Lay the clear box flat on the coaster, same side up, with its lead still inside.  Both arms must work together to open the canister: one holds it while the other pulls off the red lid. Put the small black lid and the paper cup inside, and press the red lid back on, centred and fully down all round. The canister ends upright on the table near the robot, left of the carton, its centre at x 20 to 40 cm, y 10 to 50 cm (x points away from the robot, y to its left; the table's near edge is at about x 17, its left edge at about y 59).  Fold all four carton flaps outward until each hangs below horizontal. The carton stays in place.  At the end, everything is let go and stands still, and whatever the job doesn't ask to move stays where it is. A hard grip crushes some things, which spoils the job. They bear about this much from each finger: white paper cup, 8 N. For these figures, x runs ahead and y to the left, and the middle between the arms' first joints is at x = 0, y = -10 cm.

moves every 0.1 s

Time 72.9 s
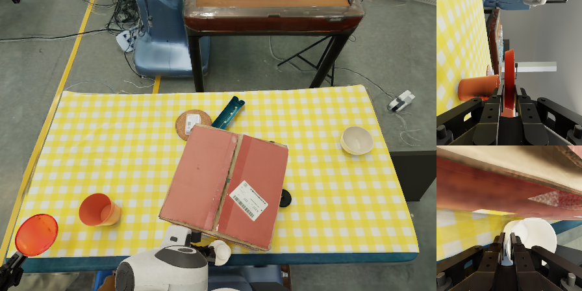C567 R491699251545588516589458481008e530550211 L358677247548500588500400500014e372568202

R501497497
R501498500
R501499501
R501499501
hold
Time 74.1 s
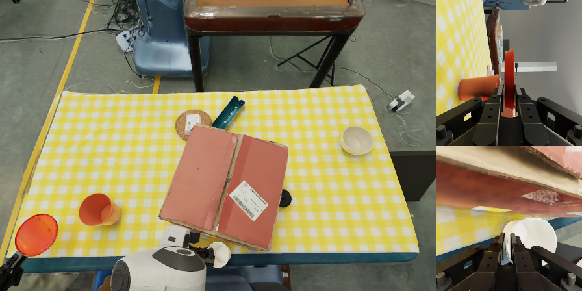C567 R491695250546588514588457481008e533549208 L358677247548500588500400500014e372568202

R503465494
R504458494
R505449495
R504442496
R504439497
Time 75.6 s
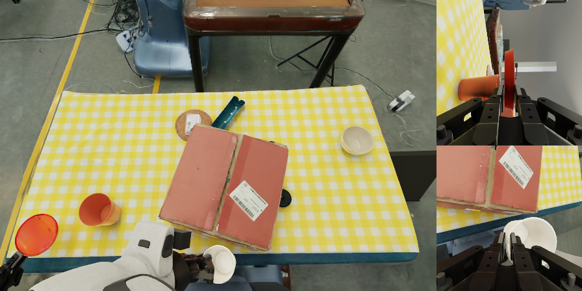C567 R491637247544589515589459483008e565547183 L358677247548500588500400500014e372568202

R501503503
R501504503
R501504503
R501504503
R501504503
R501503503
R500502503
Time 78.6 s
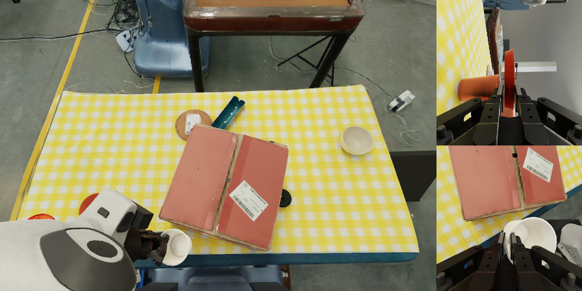C567 R464634258534593511583476450008e546546198 L358677247548500588500400500014e372568202

R399516533497536512500e421521561
R398522535497538511500e420530559
R400527536497539510500e421538557
R405531537497539509500e424546553
R410535537497538508500e428552548
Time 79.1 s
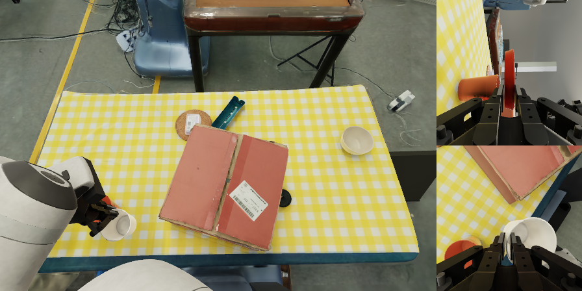C567 R431643273523597499553487416008e520556217 L358677247548500588500400500014e372568202

R417538534498536507500e434556542
R423538529498534507500e441558536
R431537524499531506500e448557529
R440533519499527505500e456554523
R450528514499523505500e464548517
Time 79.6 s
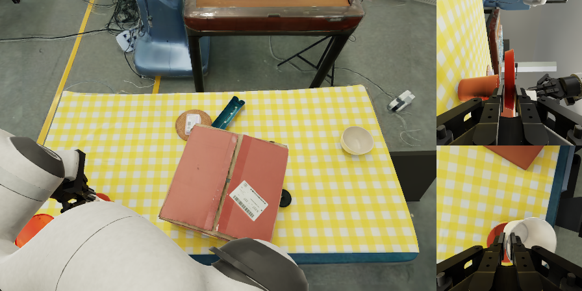C567 R408659285514599493515491402008e501574229 L358677247548500588500400500014e372568202

R460521508498518504500e472539512
R470512503498512503500e480528506
R479503498498507503500e487517502
R486497494498504502500
R490494492497502502500
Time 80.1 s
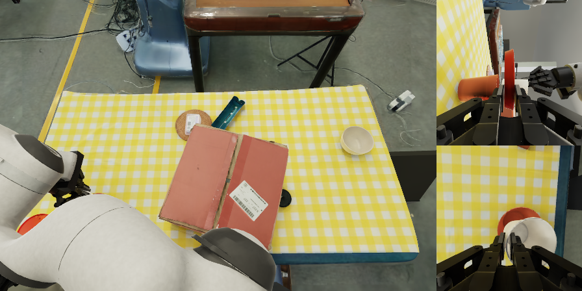C567 R401665289511599492503492400008e495583233 L358677247548500588500400500014e372568202

R492494491497501502500
R494495491497501501500
R494496490497501501500
R496497492
R497498494
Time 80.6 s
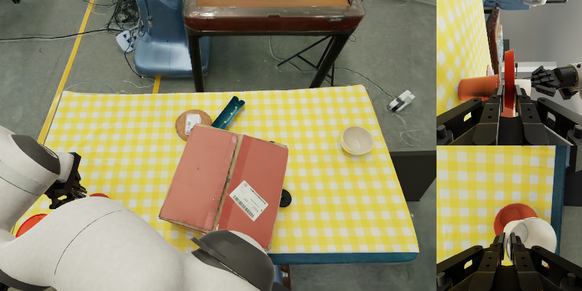C567 R399664287510599490502490401008e495583232 L358677247548500588500400500014e372568202

R499499498
hold
hold
hold
hold
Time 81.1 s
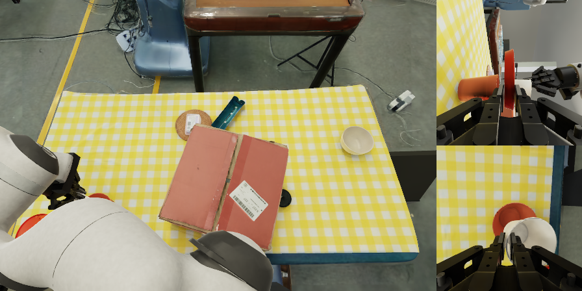C567 R399664287510599490502490401008e494584232 L358677247548500588500400500014e372568202

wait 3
R501509499
R503518499
R503529499
R502536499
R501539498
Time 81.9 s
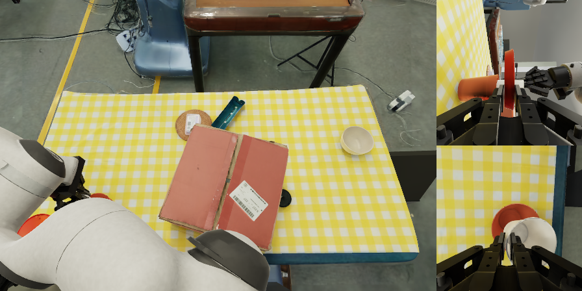C567 R399671287511599489502489401008e494585232 L358677247548500588500400500014e372568202

R501539498
R501538497
R501536497
R501531497
R500525496
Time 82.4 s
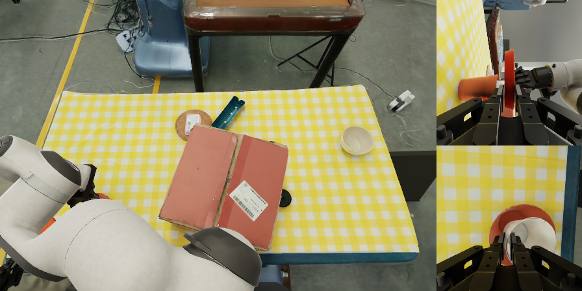C567 R400685286511599489501489401008e492589233 L358677247548500588500400500014e372568202

R500520497
R500516497
R499515497
R499515497
R499515495500499502508
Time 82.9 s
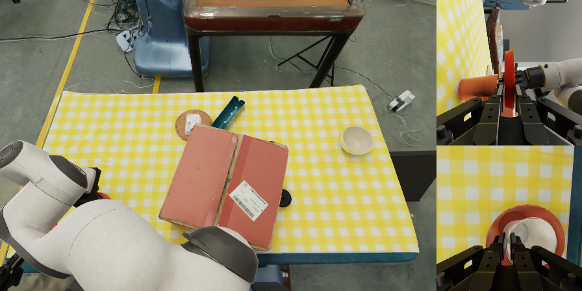C567 R400691286511599489501489401009e491591234 L358677247548500588500400500014e372568202

R499514492500499502508
R500510493501499502507
R500507493
R501507493
R502506493
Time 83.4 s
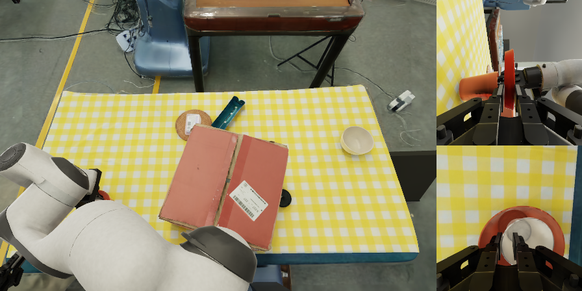C567 R399692286510599490501490401016e491592234 L358677247548500588500400500014e372568202

R503494493
R504482492
R505470493
R504460494
R505453496
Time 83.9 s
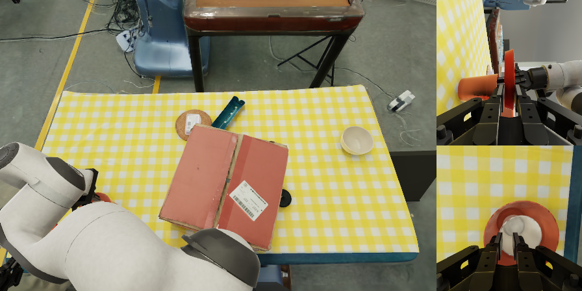C567 R398686285509599491502490400016e492589233 L358677247548500588500400500014e372568202

R506451496
R506464497
R505478497
R505490498
R504497498
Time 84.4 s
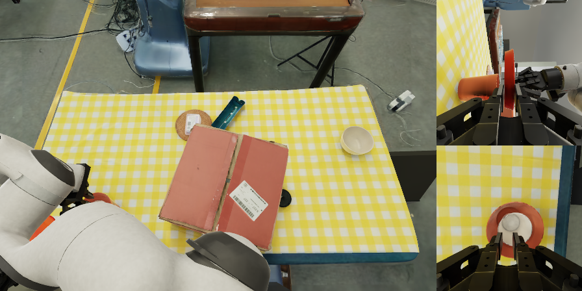C567 R399676285508599491503491400016e494584231 L358677247548500588500400500014e372568202

R504498498
R504497498
R503497499
R502497499
R501497500
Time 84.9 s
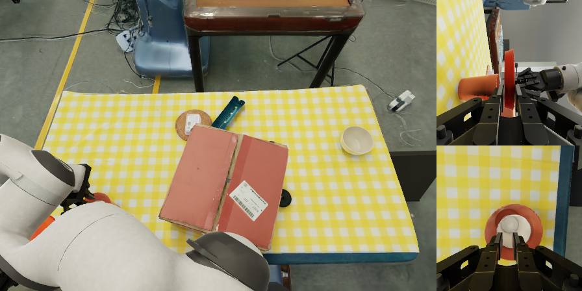C567 R400677284510599490502490401016e494584231 L358677247548500588500400500014e372568202

R501496500
R501497500
R501497500
R501499500
hold
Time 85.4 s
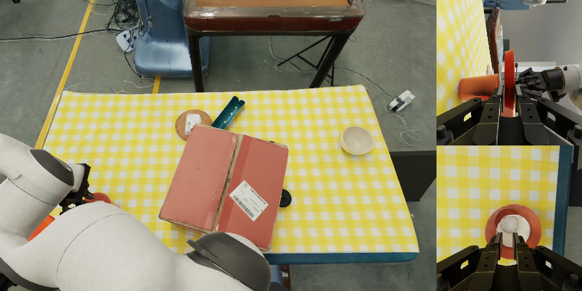C567 R400675284509599490502490401016e494584231 L358677247548500588500400500014e372568202

hold
hold
hold
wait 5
R517486507500500500514
R534472513500500500514
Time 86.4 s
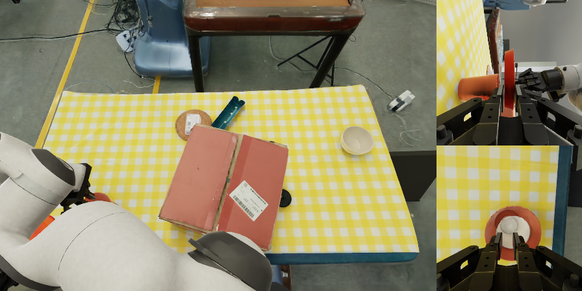C567 R401675285510599490502489401022e496582231 L358677247548500588500400500014e372568202

R550459518500500500513
R560451520
R560455517
R555464513
R550473511
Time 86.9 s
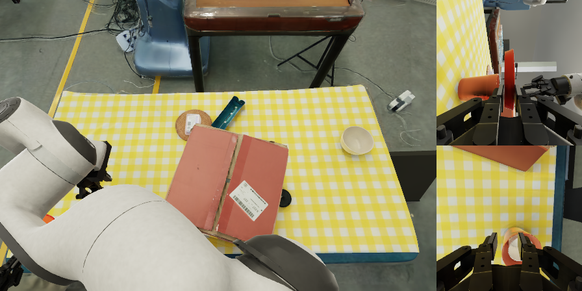C567 R419659293508599489500489401030e508569230 L358677247548500588500400500014e372568202

R535486506500497499500
R534491508501498500500
R536493511501499501500
R542491515502500502500
R533492513
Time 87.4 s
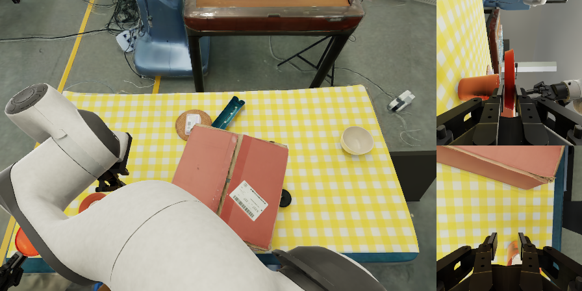C567 R433654296509599489499489401030e516562227 L358677247548500588500400500014e372568202

R535493514502500503500
R536495514502501504500
R541496516502501505500
R532498513502501505500
R533498512502501505500
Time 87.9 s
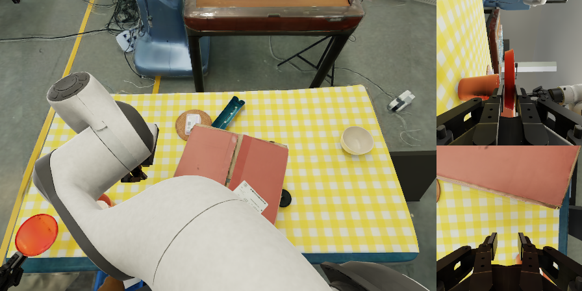C567 R446653301506599491496491400030e523557225 L358677247548500588500400500014e372568202

R534498512501501506500
R538498514501502506500
R529498511501501506500
R531498511501501506500
R533498511501502507500
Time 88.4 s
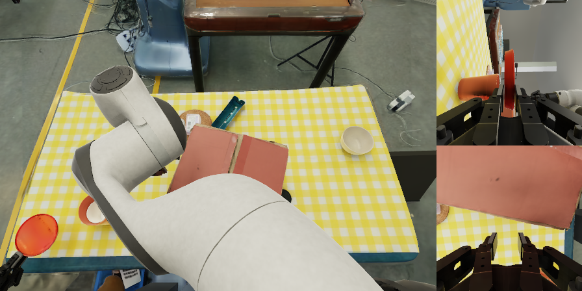C567 R460653306503600493493493400030e531553222 L358677247548500588500400500014e372568202

R538498512501502507500
R529498510501502507500
R531497508501502507500
R533497507502502507500
R539497507502502507500
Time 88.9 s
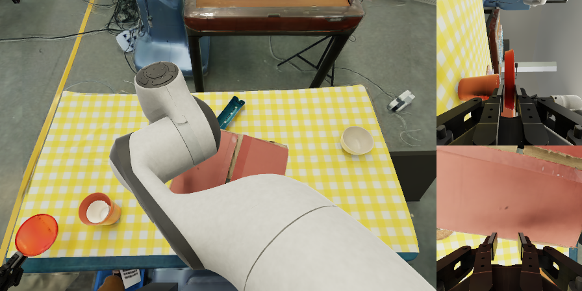C567 R474653310498600494489494401030e537550219 L358677247548500588500400500014e372568202

R530496506502501506500
R532496504502501507500
R533496503502502507500
R539496503502502507500
R530496502502502506500
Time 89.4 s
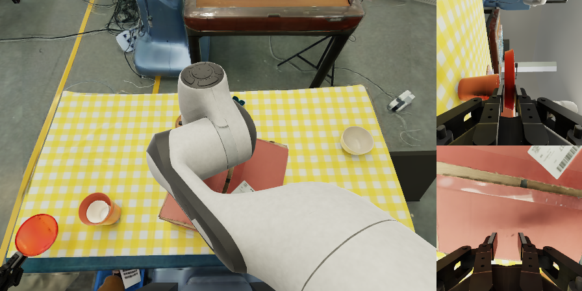C567 R487653311495600495487495401030e543548215 L358677247548500588500400500014e372568202

R532496501502502507500
R533495499503502507500
R539496498503502507500
R530496498502501506500
R532495496503501506500
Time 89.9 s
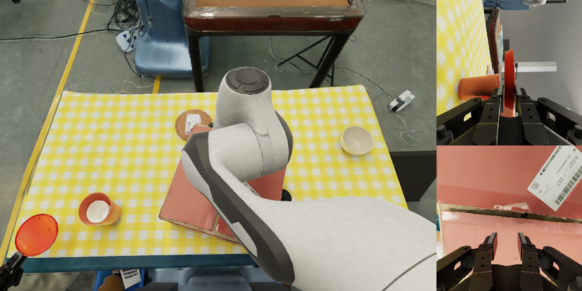C567 R503654310491600497483495402030e550547209 L358677247548500588500400500014e372568202

R533495495503501506500
R539495493503502507500
R530495495503501506500
R532494494503501506500
R533494492504501506500
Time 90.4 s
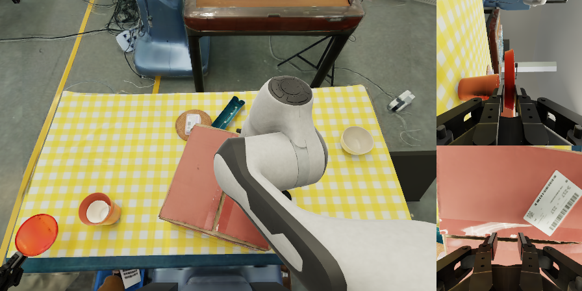C567 R515654307487599498480496402030e556546202 L358677247548500588500400500014e372568202

R539494491504502506500
R531494494504501505500
R534494493504501505500
R536494492504501504500
R542495491504501504500
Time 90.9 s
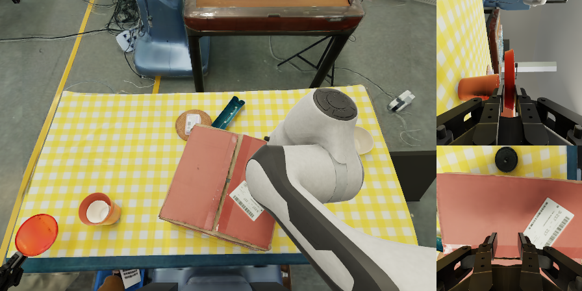C567 R527654302482598500477496403030e562546195 L358677247548500588500400500014e372568202

R534495494504501503500
R537495494505501503500
R540495493505501503500
R545496492505501502500
R548501491505501503500
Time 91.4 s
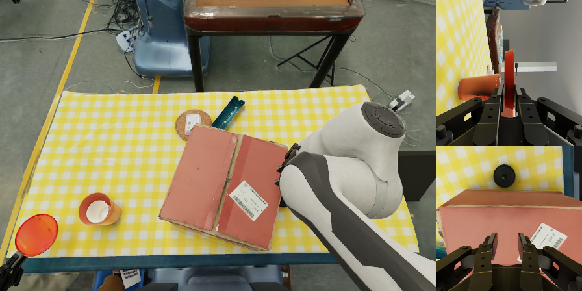C567 R542654297478597502473496404030e567547187 L358677247548500588500400500014e372568202

R548507490506502503500
R541518492505501502500
R534527494504500501500
R523536498503499500500
R516542502503498499500
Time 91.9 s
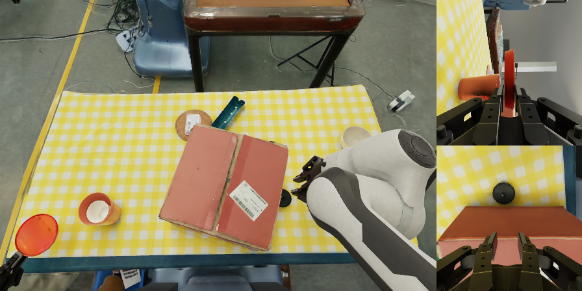C567 R554663293474596506471498404030e570548184 L358677247548500588500400500014e372568202

R512544506
R508547509
R506549512
R506548513
R508538514
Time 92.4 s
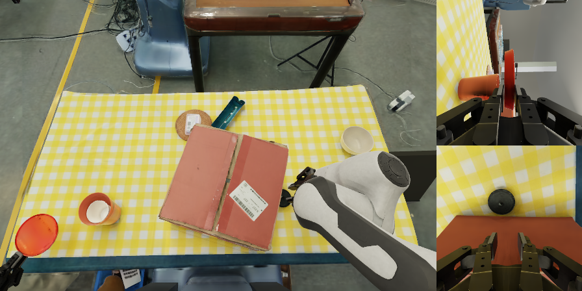C567 R554679291473596507472499404030e568547195 L358677247548500588500400500014e372568202

R509533514
R509528514
R509524515
R510521515
R511518515
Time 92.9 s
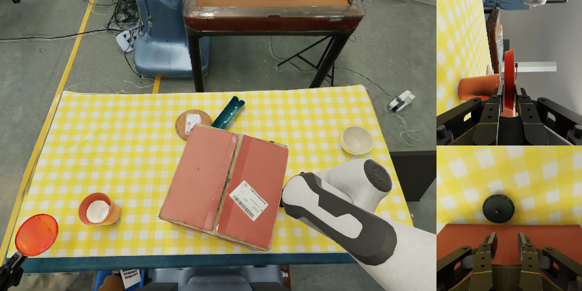C567 R554689290473596506472498404030e563547205 L358677247548500588500400500014e372568202

R511514516
R511512517502500497500
R511510517502500497500
R511510517502500497500
R511510517502500497500
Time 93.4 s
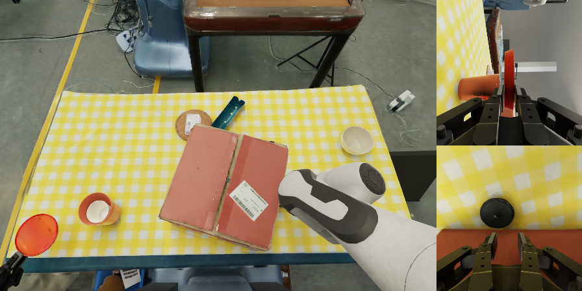C567 R554693290473596506471498404030e559547211 L358677247548500588500400500014e372568202

R511508517502499497500
R511505518502499497500
R510502518502499497500
R510500518502500497500
R509500517
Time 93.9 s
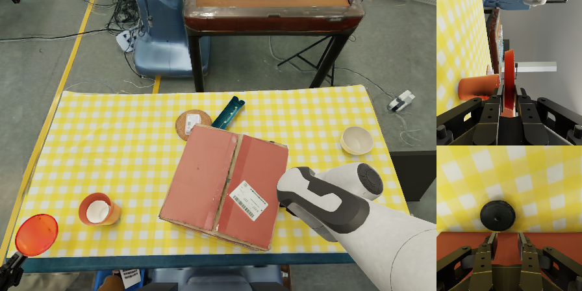C567 R554695291474596506471498404030e557548214 L358677247548500588500400500014e372568202

R509500516
R508501514
R506502510
R503502505
hold
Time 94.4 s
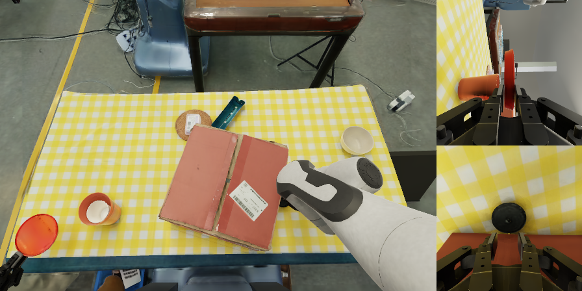C567 R556695295476597507472500404030e555548217 L358677247548500588500400500014e372568202

hold
R499499498
R499498498
R499498498
R499498498
R499498498
R498498498
R498498498
R498498498
R498509498
R498518499
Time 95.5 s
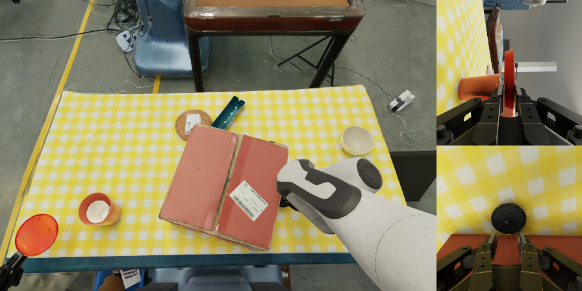C567 R556696295474596508471501404030e553549218 L358677247548500588500400500014e372568202

R499520499
R502526499498498498500
R503528501497498497500
R503526504497499496500
R504524506497499497500
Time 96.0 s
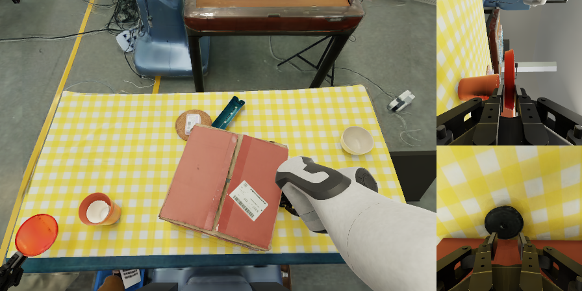C567 R555701293473596509471501404030e549550223 L358677247548500588500400500014e372568202

R504522506498499497500
R503520506498499498500
R503517506
R502515506
R502515506
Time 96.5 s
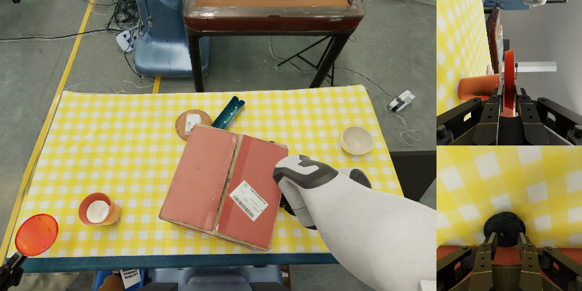C567 R556706293475596509471501404030e544553228 L358677247548500588500400500014e372568202

R501515505
R501516505
R500514505
R500512505
R499510505498499500470
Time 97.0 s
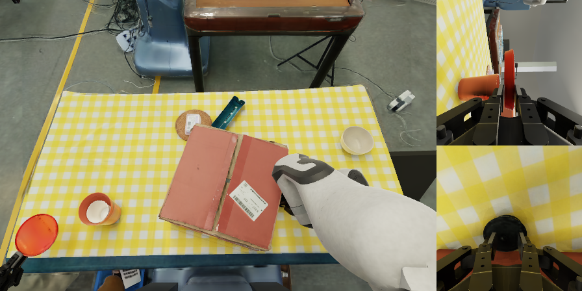C567 R557708293475597509471501404029e543554230 L358677247548500588500400500014e372568202

R499509505498499500470
R499509505498499500472
R500508504498499500487
R501508502498499500494
R501508499498499499494
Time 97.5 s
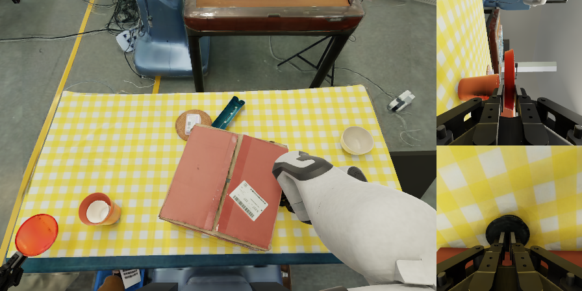C567 R556708295474596509472501404006e543554232 L358677247548500588500400500014e372568202

R501508497498500499494
R501508496
R501508496
R501508496
R501508496
R501508496
R501508496
R501508496
R501508496
R501508496
R501508496
R501508496
R501508496
R501508496
R501508496
R501508496
R501508496
R501508496
R505497495
R509486494
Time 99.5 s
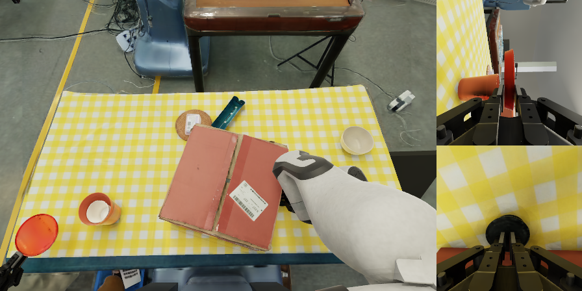C567 R556708295474596509472501404006e544554231 L358677247548500588500400500014e372568202

R510471493
R509456493
R501436493
R493422491502502504494
R487414489503502506494e582482384
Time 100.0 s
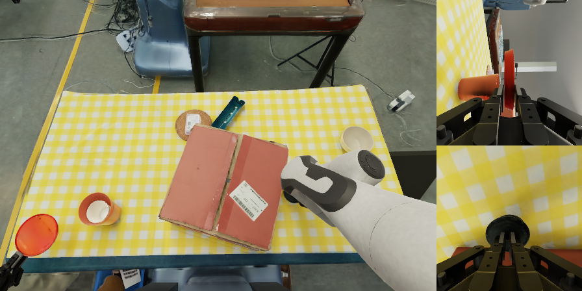C567 R564697296481598503473498404006e552550221 L358677247548500588500400500014e372568202

R485431488504502507494e565489404
R489429489505502507494
R492430489504501504494
R495427489
R497422491
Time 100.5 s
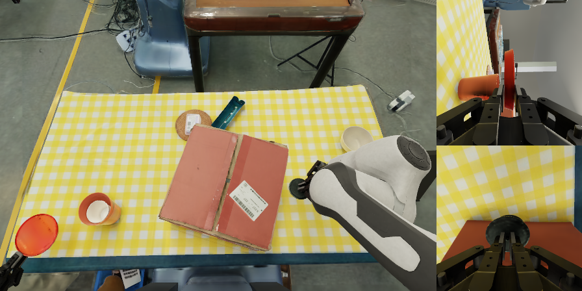C567 R561669295474597505473498404006e569547191 L358677247548500588500400500014e372568202

R500418493503502500494
R503418493503502499494
R505419493502502498494
R505443492501502497494
R505467493501502497494
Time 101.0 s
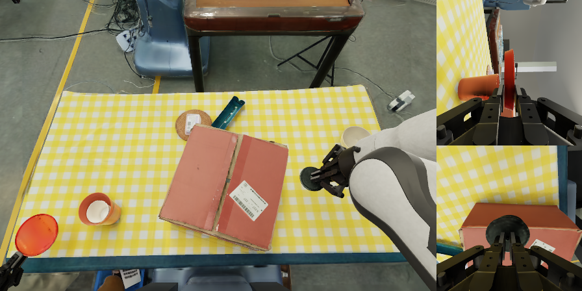C567 R561642295472596506474499403006e573550175 L358677247548500588500400500014e372568202

R505489493500503496494
R505500493500503496494
R504502493500503496494
R504502493500502496494
R503501494500502497494
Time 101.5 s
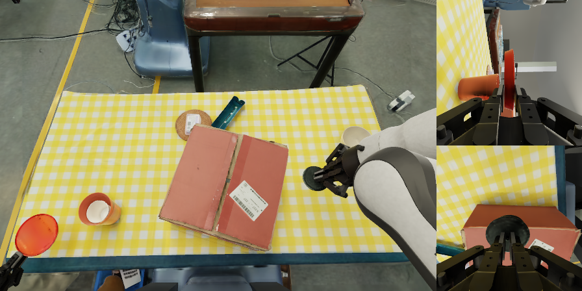C567 R562641294474596506473499404006e573551174 L358677247548500588500400500014e372568202

R500499495
R498497497
R498497498
R498498499
R498499501
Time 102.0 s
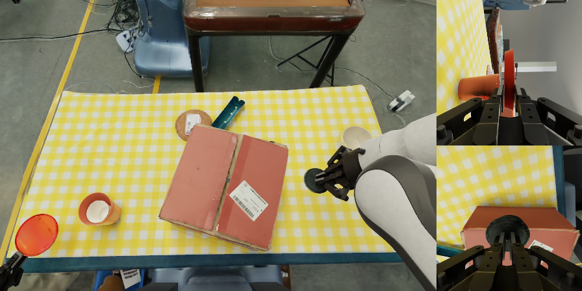C567 R562640292475597507472500404006e574552171 L358677247548500588500400500014e372568202

hold
R500501502
R501501502
R502501502
R502501502
R502501502
R502501502
R502501502
R501501502
R501501502
R501501502
R501501502
R498500505e498497506
